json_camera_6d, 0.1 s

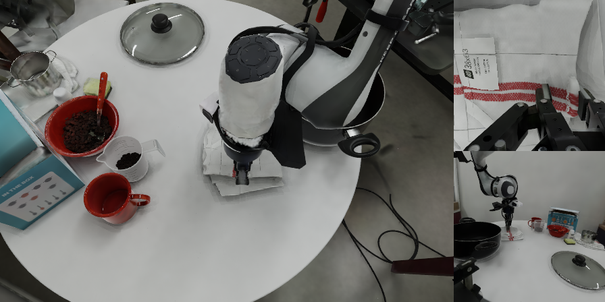R 30 44 681, 0 47 88, -3 88 -47, 30. Camera 661, 0 -45 -89
{"arm": {"position": [0.030, 0.044, 0.681], "rotation": [0.999, 0.029, -0.017, -0.033, 0.883, -0.469], "gripper": 0.030}}

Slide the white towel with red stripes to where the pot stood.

{"arm": {"position": [0.035, 0.055, 0.681], "rotation": [1.000, 0.025, -0.015, -0.029, 0.891, -0.452], "gripper": 0.000}}
